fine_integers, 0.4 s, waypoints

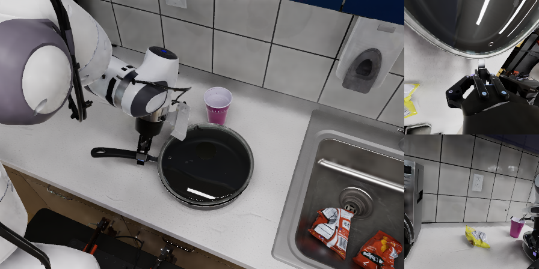R 410 53 68, -31 15 -94, -91 -32 25, 25. Camera -6 -304 873, 56 23 -80, 38 -93 0
40982,5337,6826,24492,-17922,-5208,2548

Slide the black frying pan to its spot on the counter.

41001,5335,6852,24469,-17860,-5235,5946
